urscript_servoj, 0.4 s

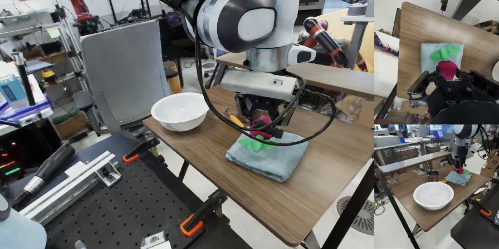R joints 3 31 -8 -122 9 153 -30, 566 -55 83, -1 1 -100, -32 95 1, 49. Camera 187 -326 419, 42 72 -55, 80 -58 -14
servoj([0.0594, 0.5465, -0.1482, -2.1223, 0.1631, 2.6692, -0.5323])
rq_move(112)

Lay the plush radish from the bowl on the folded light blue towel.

servoj([0.0398, 0.6658, -0.1395, -2.0290, 0.1812, 2.6995, -0.5534])
rq_move(226)
